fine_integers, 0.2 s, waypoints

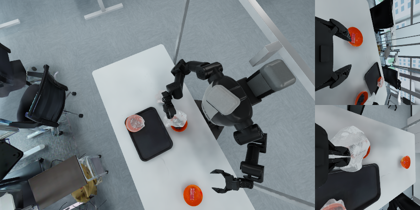R 320 -103 116, 2 50 -87, 100 -6 -1, 1. L 268 439 187, 76 -31 -58, -37 -93 0, 92. Camera 530 81 1429, -11 -25 -96, -91 41 0
32005,-10338,11638,-19920,-18653,-5221,125,26817,43893,18696,25964,-5022,13414,9240

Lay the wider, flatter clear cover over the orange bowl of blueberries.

30751,-7032,10138,-19689,-18847,-5215,0,26817,43893,18696,25964,-5022,13414,9240
